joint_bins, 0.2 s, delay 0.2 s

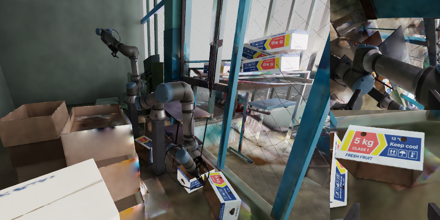R joints -181 -157 -104 -4 123 -76, 1 -876 360, 56 -10 -82, -24 -97 -5, 88. L joints 31 -95 -53 -170 86 75, 5 593 1177, 47 -58 -66, 55 -40 74, 88. Camera -677 -1432 1173, 53 78 -34, 83 -56 0

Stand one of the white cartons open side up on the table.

129 95 167 141 137 144 255 128 128 128 128 128 128 255
